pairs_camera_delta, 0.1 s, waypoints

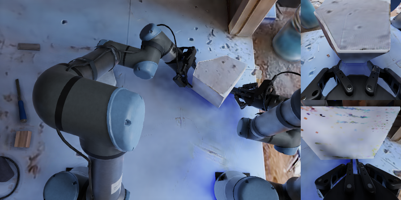R 358 -42 1000, -63 -32 71, 63 -75 22, 12. L 191 -94 1004, 64 48 60, -38 88 -29, 85. Camera 973, -1 -29 -96

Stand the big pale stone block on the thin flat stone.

R: position x=-5 y=-1 z=-2 rotation rx=+0.3 ry=-0.2 rz=-0.1 grip=+1 | L: position x=-1 y=-2 z=-4 rotation rx=+0.4 ry=+0.4 rz=-0.1 grip=-10
